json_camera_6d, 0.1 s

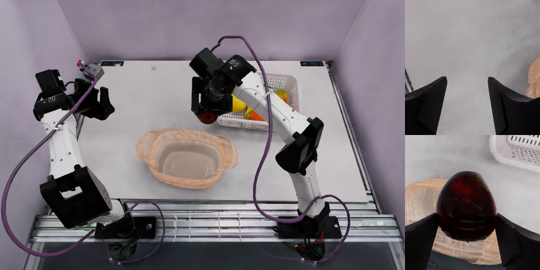R 17 -80 873, -17 11 98, 98 3 17, 73. L -325 -98 881, 35 -32 88, 91 34 -24, 58. Camera 933, -2 -52 -85
{"right": {"position": [0.017, -0.080, 0.873], "rotation": [0.013, -0.993, 0.119, 0.985, 0.033, 0.170], "gripper": 0.073}, "left": {"position": [-0.325, -0.098, 0.881], "rotation": [0.227, -0.882, -0.413, 0.909, 0.344, -0.235], "gripper": 0.058}}

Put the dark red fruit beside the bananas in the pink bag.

{"right": {"position": [0.007, -0.043, 0.855], "rotation": [0.055, -0.997, 0.062, 0.998, 0.057, 0.041], "gripper": 0.049}, "left": {"position": [-0.325, -0.098, 0.881], "rotation": [0.228, -0.881, -0.415, 0.909, 0.345, -0.234], "gripper": 0.059}}
